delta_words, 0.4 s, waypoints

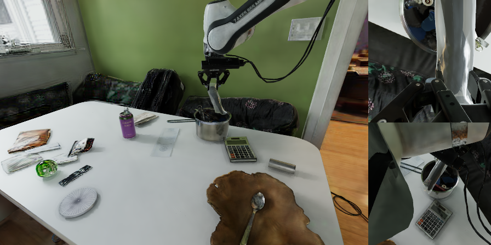R 123 230 818, 2 96 27, -100 1 3, 35. Camera 441, -2 43 90, 100 4 0

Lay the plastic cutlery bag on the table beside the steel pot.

R left 75 down 41 near 143 tipnear 10 ccw 27 tipright 3 close 35
